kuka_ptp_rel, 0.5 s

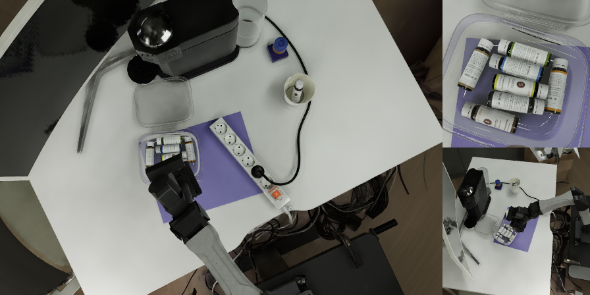R joints 15 116 91 -34 8 14, 460 108 130, 54 0 -84, -2 -100 -1, 48. Camera 442 -9 1303, 5 -3 -100, -42 -91 0

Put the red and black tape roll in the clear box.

PTP_REL {A1 -1.87, A2 15.10, A3 16.10, A4 -0.37, A5 -1.12, A6 -1.87}
GRIP(4.9)
